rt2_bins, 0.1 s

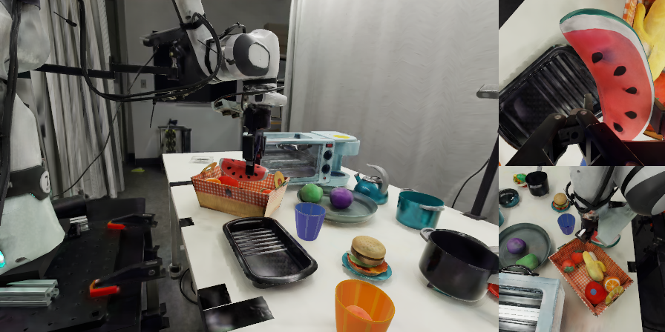R 473 117 155, -8 -11 -99, 64 76 -14, 54. Camera 216 -486 349, 36 89 -27, 93 -36 5

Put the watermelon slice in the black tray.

0 128 117 126 131 123 119 215
